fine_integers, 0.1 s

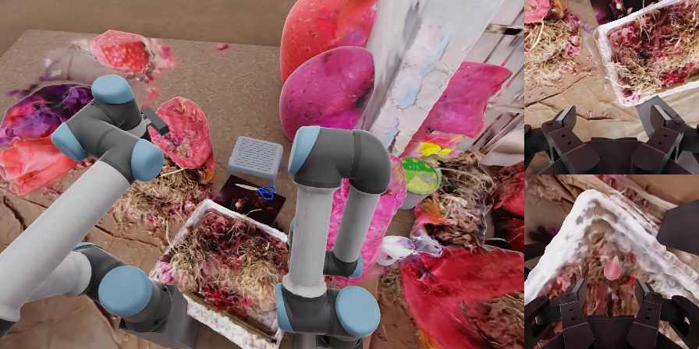R 254 -168 466, 0 0 -100, -96 -28 0, 55. L 330 309 904, 2 1 -100, -67 -75 -2, 85. Camera -171 -45 1630, 57 2 -82, 8 -100 3
25396,-16816,46555,-25095,18847,-40,5504,33005,30921,90375,-29193,11141,-203,8492

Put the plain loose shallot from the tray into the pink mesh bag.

25229,-16866,42838,-25087,18851,-36,5500,32998,30924,90362,-29193,11141,-198,8492
